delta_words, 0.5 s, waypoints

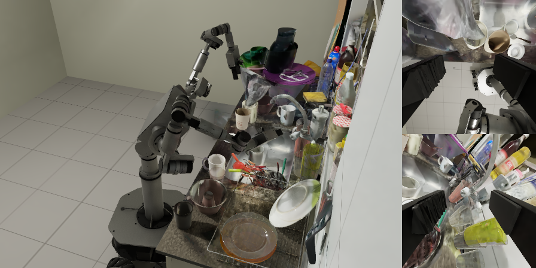R 347 973 1410, 68 25 69, 61 -71 -35, 65. L 221 944 2024, 24 97 -8, -28 -1 -96, 72. Base. Head -2 42. Camera 1236, 0 56 83, 100 0 0

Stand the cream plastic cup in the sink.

R right 0 close 1 L right 0 tipaway 0 B502499484 E500500
